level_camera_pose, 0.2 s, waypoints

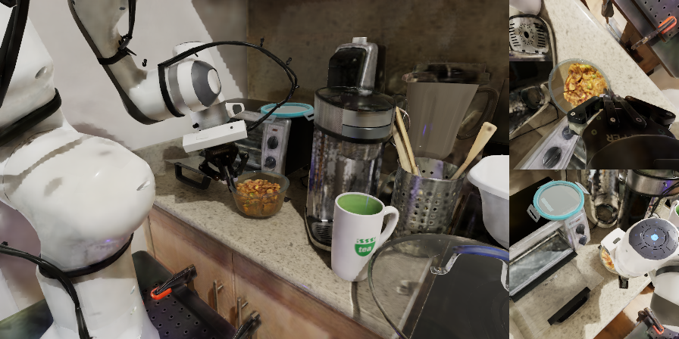R -63 332 667, 23 97 1, -97 23 -5, 6. Camera 410, -1 39 92, 100 1 0
R484583417523597501403523495006

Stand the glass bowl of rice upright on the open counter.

R484586415522597502403522495000
